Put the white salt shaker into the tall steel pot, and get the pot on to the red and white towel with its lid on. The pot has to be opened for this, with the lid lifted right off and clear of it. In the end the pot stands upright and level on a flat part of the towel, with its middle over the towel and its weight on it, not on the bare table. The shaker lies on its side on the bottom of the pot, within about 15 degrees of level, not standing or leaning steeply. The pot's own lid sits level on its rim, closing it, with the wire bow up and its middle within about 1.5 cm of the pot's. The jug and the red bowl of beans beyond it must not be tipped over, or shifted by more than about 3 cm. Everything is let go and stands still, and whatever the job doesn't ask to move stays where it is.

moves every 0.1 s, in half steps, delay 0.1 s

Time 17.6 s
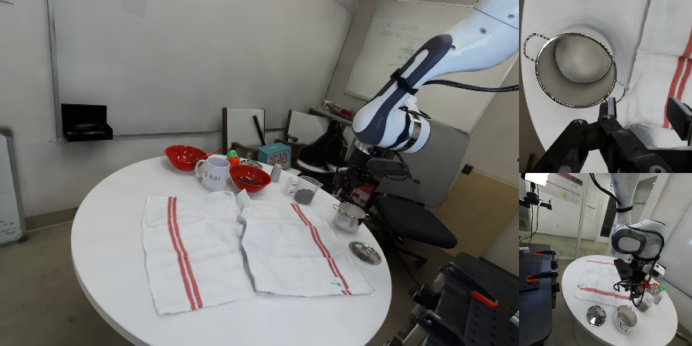C524 R584590441495599512408500462049e606442358

R454512564
R451512565500504500500
R448512569
R442512575500504500500
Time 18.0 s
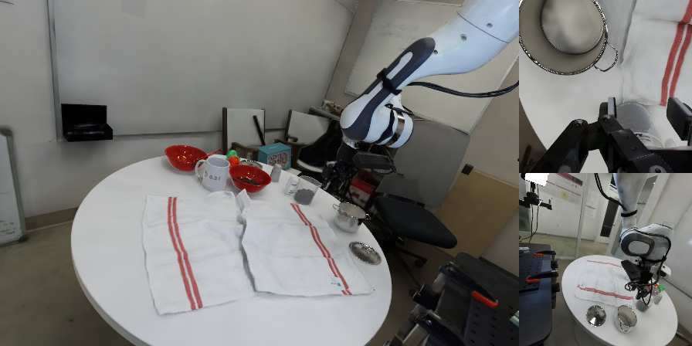C524 R577590450494599514408500461049e603448361

R452512564
R449512567500502500500
R448512571500502500500
R441512579502504501500
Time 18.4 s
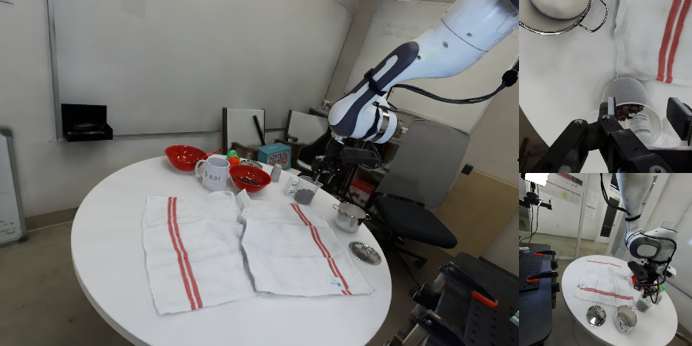C524 R570591460493599515408500461049e600455364

R449512565
R449512565
R450514561501502498500
R452510562
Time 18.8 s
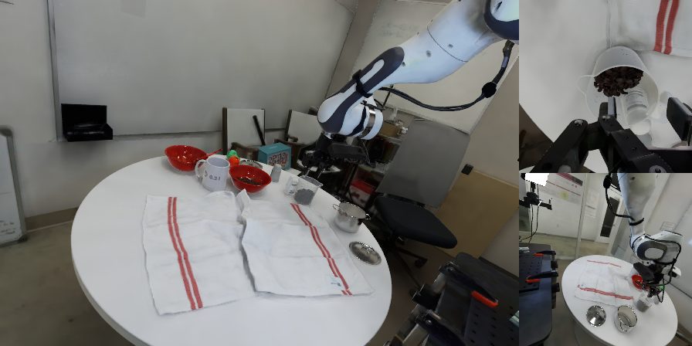C524 R563591469492598517408500461049e598462366

R456510556
R462510548500504500500
R472510534
R476510527
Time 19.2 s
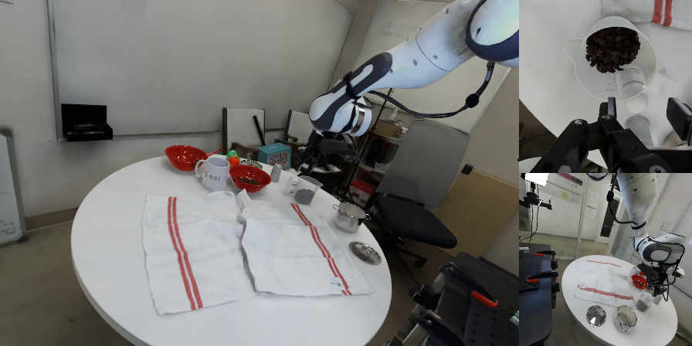C524 R559592475492598519408500460049e597468368

R480508521
R480504521
R480504519
R480504519
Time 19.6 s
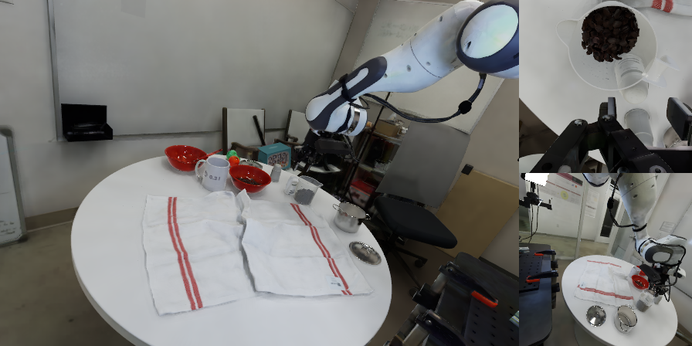C524 R556592479491598519408499461049e596473369

R481504518499502498500
R481504516
R487504511
R490504506
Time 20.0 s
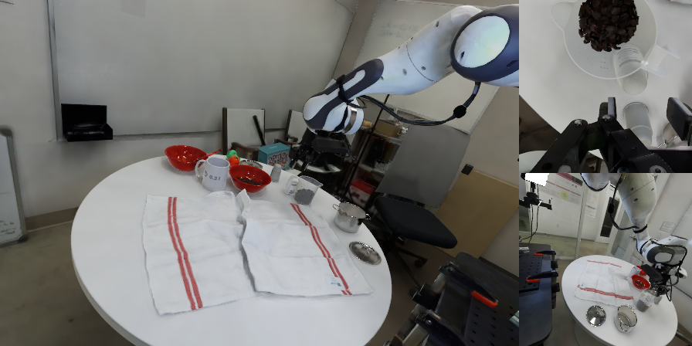C524 R554593482491598520408500460049e596476369

R491504502
R494502498497504497500
R495502496496504499500
R494500498
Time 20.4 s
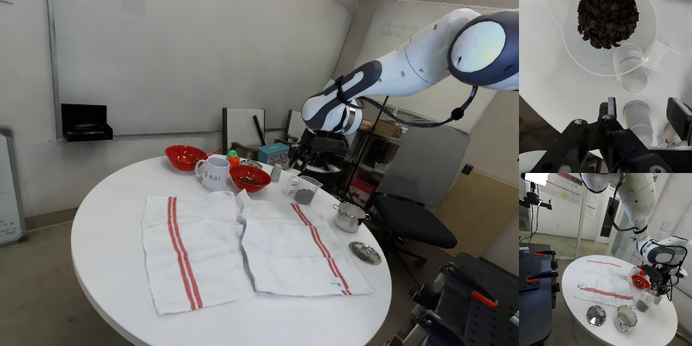C524 R554593482492598520408500461049e596478370

R496500499
hold
hold
hold
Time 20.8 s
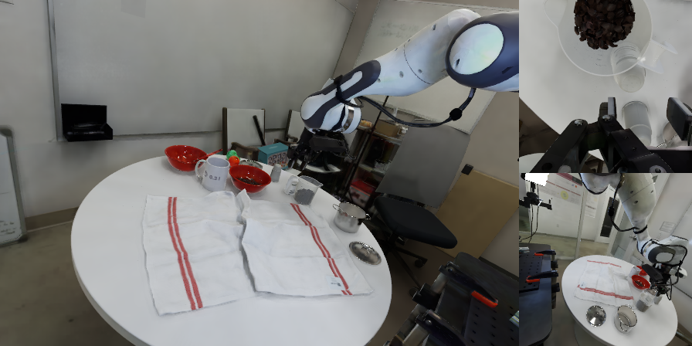C524 R553593482492598519408500462049e595479370

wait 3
R500510506493498496500
R502522515485498494500
R502536517489498495500
R501548521
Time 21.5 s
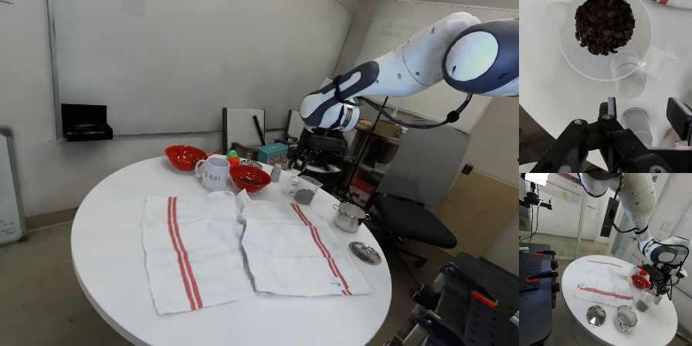C524 R554594481495599513408500461049e596483370

R502554517
R501548513
R501536511
R501524511
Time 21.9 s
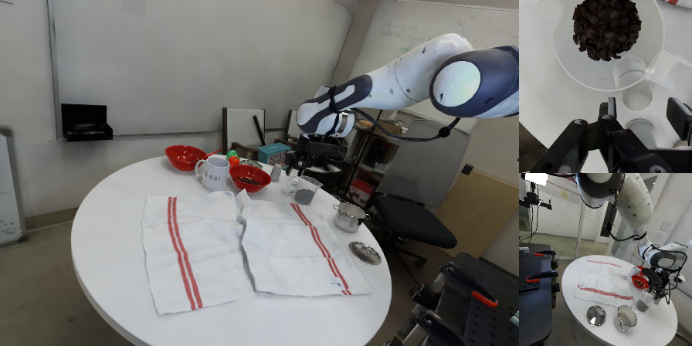C524 R554602482495599512408501461049e596491371

R502518509
R502516507
R505518505
R505516505
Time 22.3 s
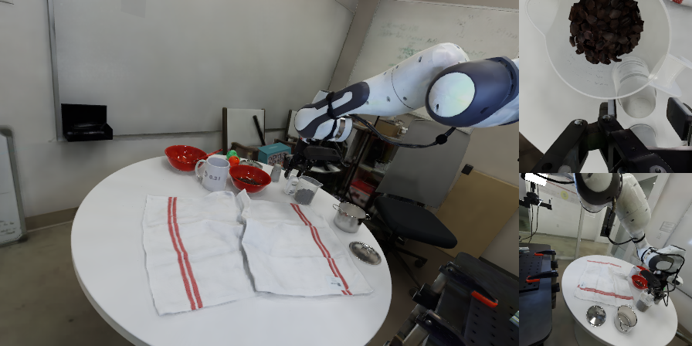C524 R553605482495599513408501460049e596495371

R505512505
R504506507
R502502507
R502500507
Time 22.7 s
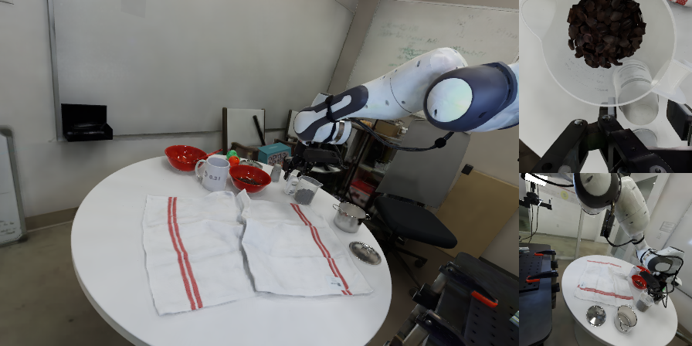C524 R554606482495599513408501460049e596497371

R503500505
R505500504
R503500503
hold
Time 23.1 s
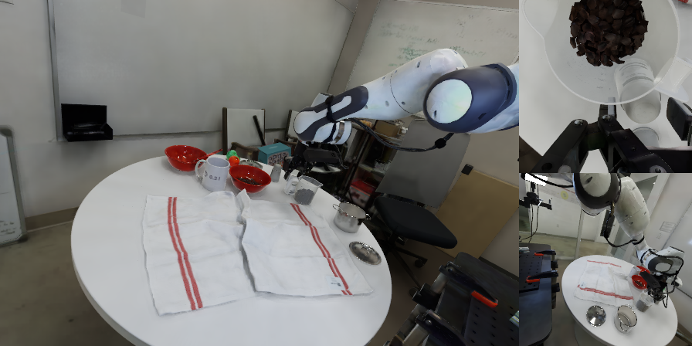C524 R554606483495599513408501461049e597497371

R498500499499500502460
R496500499499500502460
R496500499500500500460
R498500499500500500464
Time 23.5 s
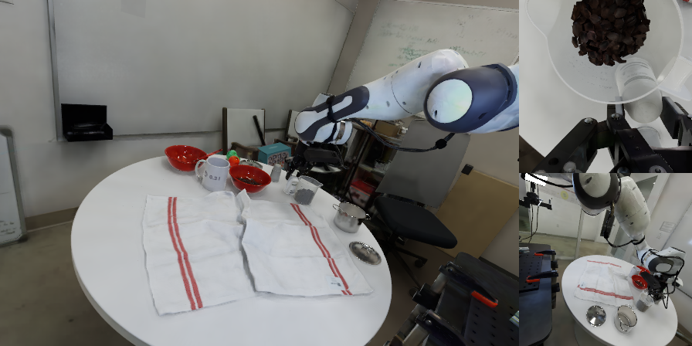C524 R554606483495599513408500461035e597497371

R500500500498500499465
R501500498498500499465
R500500500500500500465
hold
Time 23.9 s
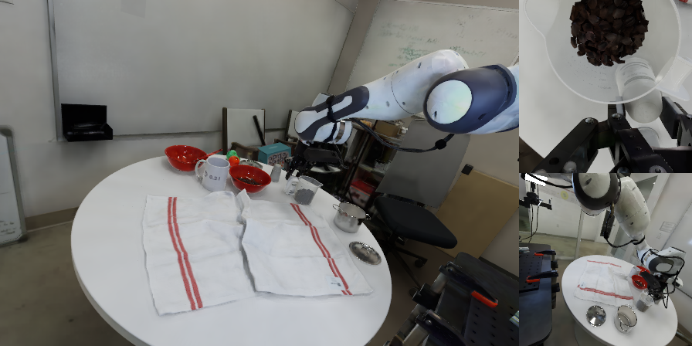C524 R554606483495599512408500461035e597497371

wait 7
R496476505
R491452510
R491406510
R492370506
R498346485493500496490
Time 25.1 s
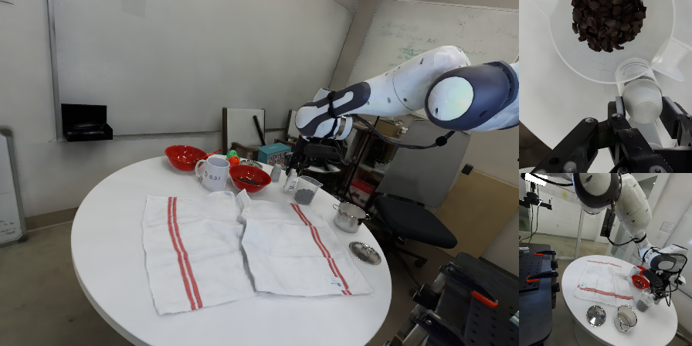C524 R552598487493599516408500461035e597492371

R504340462487500494490
R514382425476500489490
R523428394469500485490
R527468379465500484490
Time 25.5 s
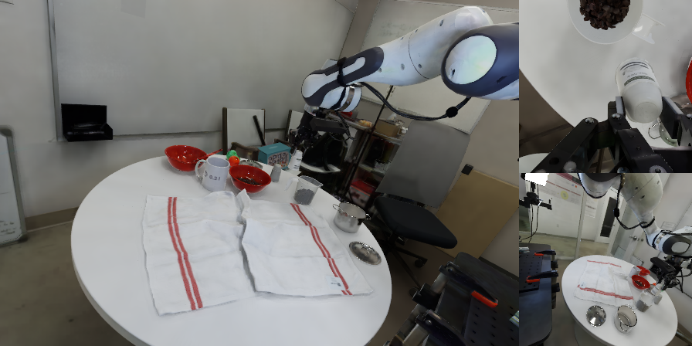C524 R552578483495600509408499461035e596479370

R528492373463500482490
R530498374463500482490
R529498377465500482490
R529494379465500482490
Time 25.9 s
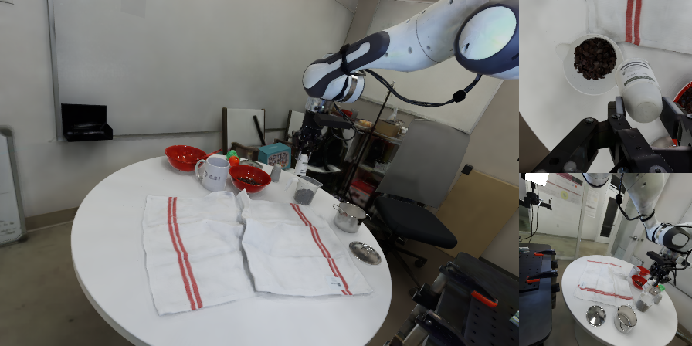C524 R554580467503600492408499460035e595472368

R528494381465500482490
R526494381465500484490
R520490410474500489490
R520492412476500489490
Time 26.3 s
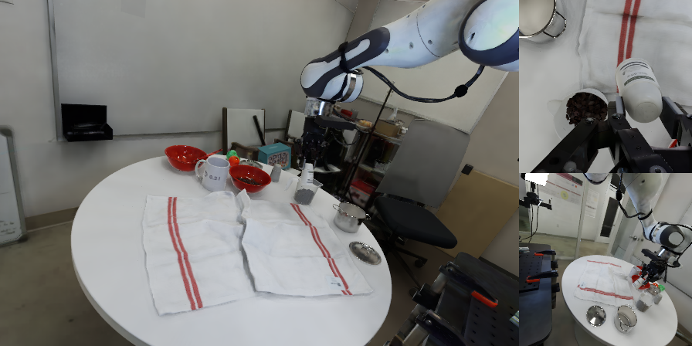C524 R557581453510597476408500460035e594470367

R519496406475502487490
R519498391469502485490
R515494413476500489490
R513498412476500489490
